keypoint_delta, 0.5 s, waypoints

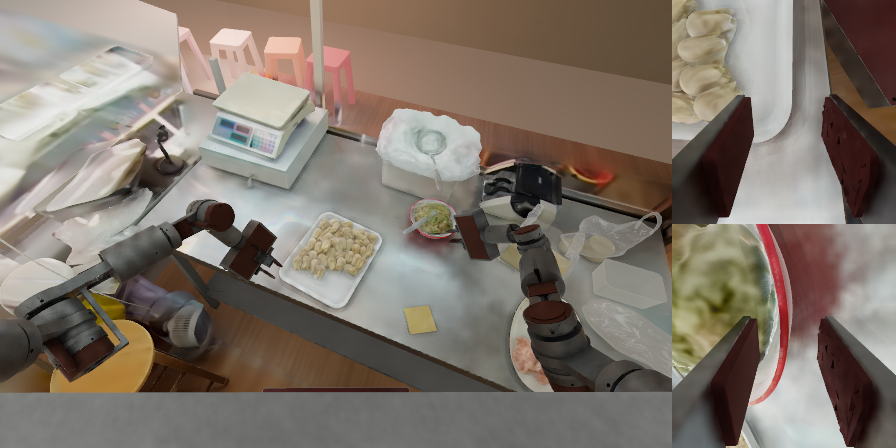R 392 896 607, -29 80 52, 38 59 -71, 27. L -187 865 462, 46 89 -4, -48 21 -85, 33. Base. Camera 960, 0 81 59, 100 0 0

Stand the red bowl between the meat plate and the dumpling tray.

R497506506512516481492484519 L501500501497501495502500502 B500500500
